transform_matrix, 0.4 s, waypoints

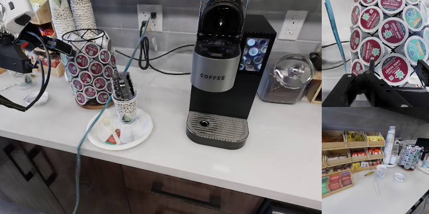R 558 -93 240, 77 -11 -63, 13 99 -1, 66. Camera 68 -574 471, 76 24 -60, 30 -95 -1
matrix: -0.623 0.131 0.771 0.558 0.078 0.991 -0.105 -0.093 -0.779 -0.005 -0.627 0.240; gripper: 0.066

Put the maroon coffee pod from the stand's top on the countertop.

matrix: -0.612 0.131 0.780 0.568 0.080 0.991 -0.103 -0.095 -0.787 -0.001 -0.617 0.240
